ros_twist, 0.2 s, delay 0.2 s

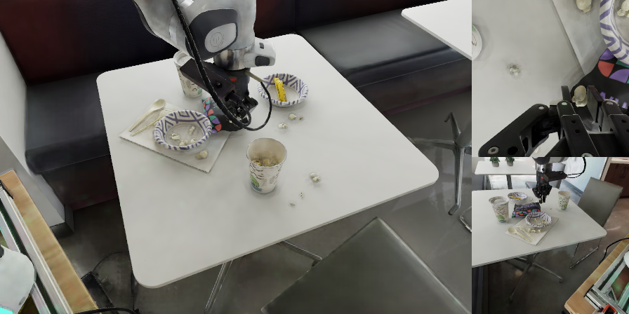R 590 27 81, 0 -1 -100, -4 100 -1, 23. Camera 185 -433 637, 44 49 -75, 75 -66 0

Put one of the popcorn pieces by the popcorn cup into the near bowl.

twist: {linear: {x: -0.094, y: 0.160, z: -0.077}, angular: {x: 0.00, y: 0.00, z: -0.33}}
gripper: {position: 0.024}
